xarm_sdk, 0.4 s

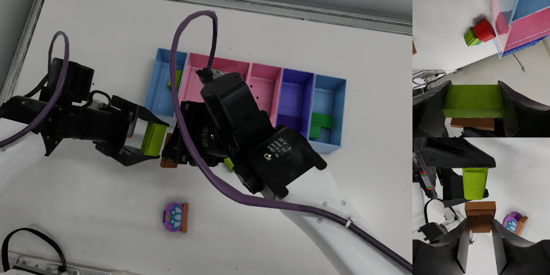R 296 94 187, 17 67 -72, 21 -74 -64, 31. L 324 145 135, 18 -62 -76, 93 -15 34, 63. Camera 187 21 746, 25 4 -97, 17 -99 0
right.set_servo_cartesian([295.9, 93.9, 187.5, -138.2, -15.7, 2.3])
right.set_gripper_position(296)
left.set_servo_cartesian([324.4, 144.6, 134.6, 155.7, 33.4, 67.0])
left.set_gripper_position(607)

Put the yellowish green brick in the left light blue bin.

right.set_servo_cartesian([365.4, 6.6, 159.1, -167.9, -31.8, 47.7])
right.set_gripper_position(0)
left.set_servo_cartesian([329.3, 157.9, 122.8, 164.7, 26.7, 76.0])
left.set_gripper_position(209)
